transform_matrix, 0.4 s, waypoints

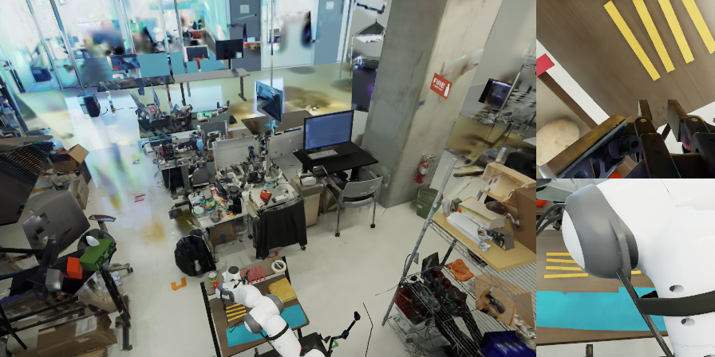R 737 224 151, 15 12 -98, -85 53 -6, 22. Camera -528 370 2040, 77 -27 -57, -33 -95 0
matrix: -0.510 -0.847 0.147 0.737 -0.841 0.527 0.122 0.224 -0.181 -0.061 -0.982 0.151; gripper: 0.022

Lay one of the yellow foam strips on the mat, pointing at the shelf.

matrix: -0.055 -0.998 -0.009 0.718 -0.999 0.055 -0.001 0.195 0.001 0.009 -1.000 0.024
